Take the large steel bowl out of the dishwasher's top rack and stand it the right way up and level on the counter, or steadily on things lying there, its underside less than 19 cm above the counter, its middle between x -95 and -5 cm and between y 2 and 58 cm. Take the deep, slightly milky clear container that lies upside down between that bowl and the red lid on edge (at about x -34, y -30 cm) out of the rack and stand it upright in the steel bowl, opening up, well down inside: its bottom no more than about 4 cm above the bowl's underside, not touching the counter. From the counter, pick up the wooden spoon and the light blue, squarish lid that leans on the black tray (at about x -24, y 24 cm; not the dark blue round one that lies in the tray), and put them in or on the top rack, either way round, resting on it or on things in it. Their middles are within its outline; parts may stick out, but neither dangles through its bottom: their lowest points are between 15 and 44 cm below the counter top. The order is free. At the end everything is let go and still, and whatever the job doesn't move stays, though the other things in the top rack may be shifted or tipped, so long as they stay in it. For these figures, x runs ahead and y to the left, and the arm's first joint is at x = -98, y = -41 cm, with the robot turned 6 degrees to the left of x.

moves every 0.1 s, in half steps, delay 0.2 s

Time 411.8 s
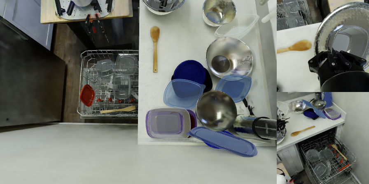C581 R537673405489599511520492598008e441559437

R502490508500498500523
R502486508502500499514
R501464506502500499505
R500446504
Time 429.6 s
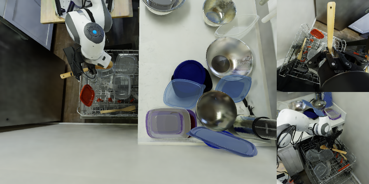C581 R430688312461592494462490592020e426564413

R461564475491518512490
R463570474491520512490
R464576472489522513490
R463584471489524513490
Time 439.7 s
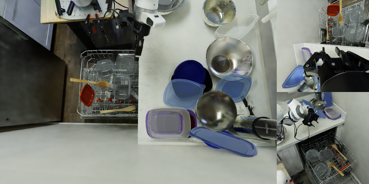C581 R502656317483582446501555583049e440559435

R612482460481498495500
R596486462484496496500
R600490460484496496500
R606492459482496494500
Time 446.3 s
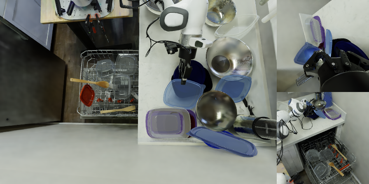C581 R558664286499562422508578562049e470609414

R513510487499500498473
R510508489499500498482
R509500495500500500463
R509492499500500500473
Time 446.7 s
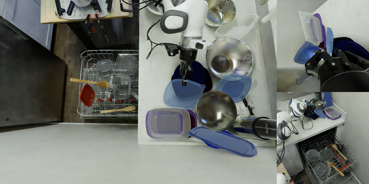C581 R560664284501561421508579561031e470613413

R503466512500500500483
R496442524500502500491
R477406531500502500491
R454382535501502502491
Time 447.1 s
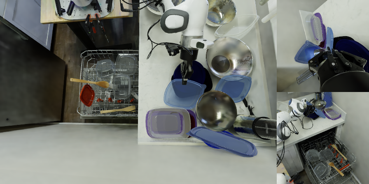C581 R561662285502561421508579561008e470611413

R451408527
R458446519
R471486513
R482508504e503488517
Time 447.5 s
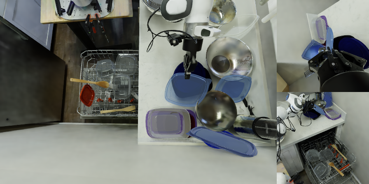C581 R558647288502561421509579561008e469600418

R491512501
R496506498
hold
R502496496
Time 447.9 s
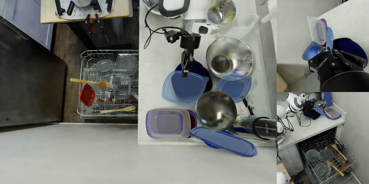C581 R555647290501562422508578562008e468595421

R504496495
R504498495
R505500497
R505502497
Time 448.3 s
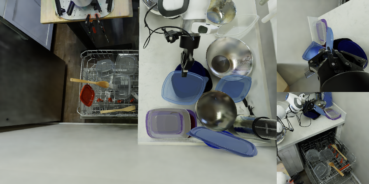C581 R555646290501562421509578561008e468595422

R505502497
R505500497
R505498497
R505496497
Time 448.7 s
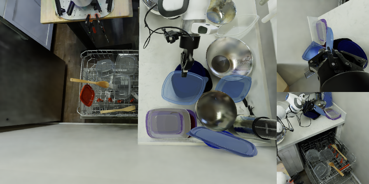C581 R555647290501562421508578562008e468595422

R503496498
hold
hold
hold
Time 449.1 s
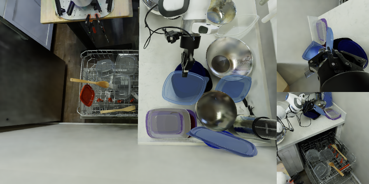C581 R556646290501561421508579561008e469596421

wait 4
R467500499
R437500501504500500491
R412502505
R417502513506498499491
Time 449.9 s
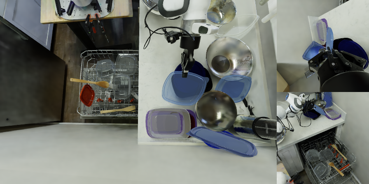C581 R555646289501561421508579561008e468595421

R408502526509496499491
R401504537509494499491
R387508538510494501491
R399510538510496501491
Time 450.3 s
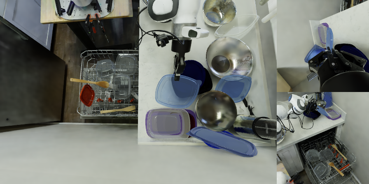C581 R545646285501561421510579561008e466589423

R393514540512496500491
R391514541512494500491
R384516540512494500491e446422538
R401516542510494501491e453434534
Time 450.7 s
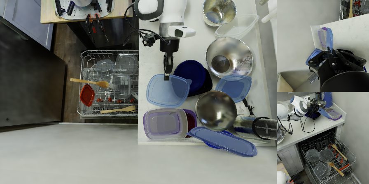C581 R533645285502562422510578562008e461581425

R403516545512494500491
R407518547512494497491
R401516549512492497491
R420514549511492498491
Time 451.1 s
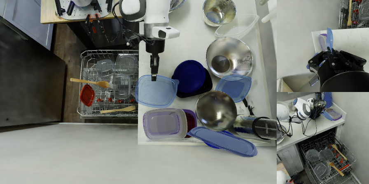C581 R519645285502564423509577563008e456574428

R417514553512492497491
R417514553512490497491
R408514553511490495491
R425514550511490495491
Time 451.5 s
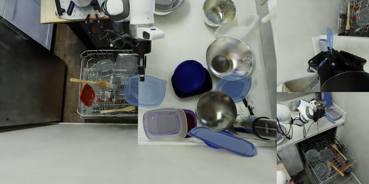C581 R506645285502565424509575565008e451569428

R422518550511490495491
R422524550511488495491
R414526548511488495491
R437524546511490495491
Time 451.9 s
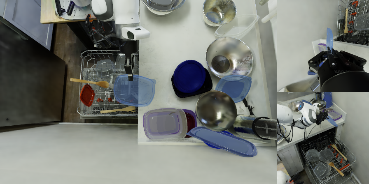C581 R493645286503567426509574567008e445564429

R437528543510490494491
R439532542512488493491
R436540541512486493491
R431548537514486492491e434474488
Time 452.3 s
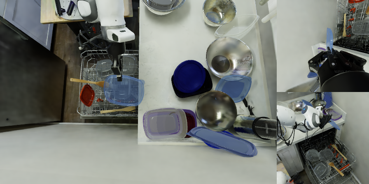C581 R481647285503569427508572569008e439561428

R430552535514488492491
R440552536513488490491
R450558533511488491491
R452560529511488491491
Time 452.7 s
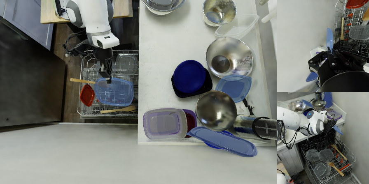C581 R467654284505572431507569572008e433560423

R456560527509488492491
R460564522509488492491
R465568519509488492491
R469574514507488493491
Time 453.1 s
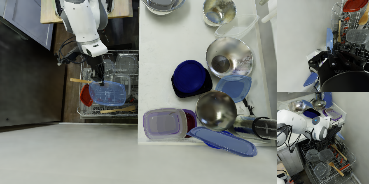C581 R457664283508575435507565576008e426561417

R485556514506490494491
R490562511504490495491
R496566505506490494491
R495574499506490494491
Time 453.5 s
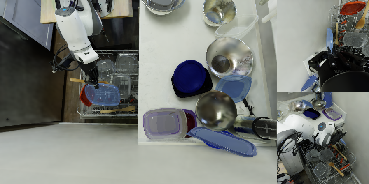C581 R448674282511578439506561579008e418564409

R498560497504490495491
R494564490502490496491
R495568489502490496491
R494576487504488495491
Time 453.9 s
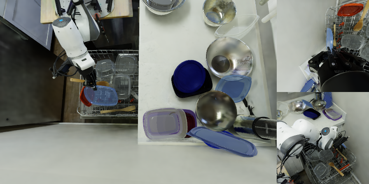C581 R442684281513580442506558581008e412568403

R502562492501488495491
R503566489501488495491
R505570490501488495491
R507578489502488496491
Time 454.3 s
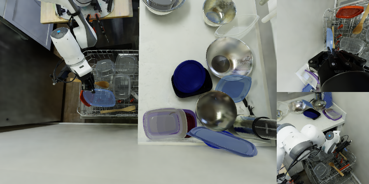C581 R436695279515582445506555583008e407574396

R515562493500490496491e481548465
R519566493500490496491
R522572494500490496491
R522580494501490495491
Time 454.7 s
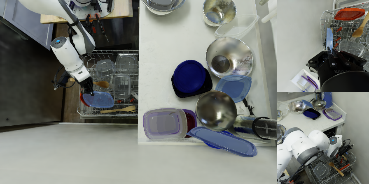C581 R432706277516583447505553585008e402582389

R524564493500492496491
R525568494500492496491
R528572492497492495491
R529582494499492494491
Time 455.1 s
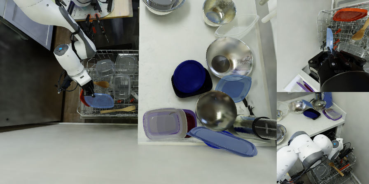C581 R430718275517585450504551586008e399590384

R530568496497492495491
R530572496498492497491
R531574493498492497491
R531582493498490497491
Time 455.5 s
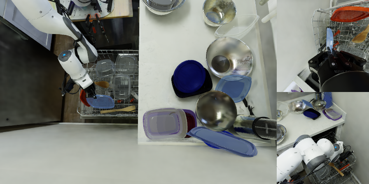C581 R429730275518585451504549587008e398600380

R531566493498490497491
R531568490495492496491
R533568485495492496491
R536558485495492496491
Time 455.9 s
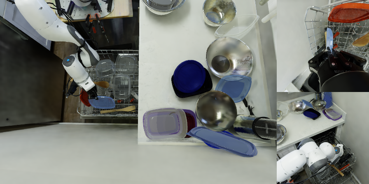C581 R428742274518586452503548588008e398610377

R537550487495492496491
R539532490495492496491
R538516493495492496491
R537502496495492496491
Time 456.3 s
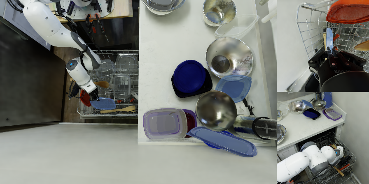C581 R427751272519586452503548588008e397619375

R538496500496492498491
R536488506498494497521
R534480510498494497521
R527454526498494497527
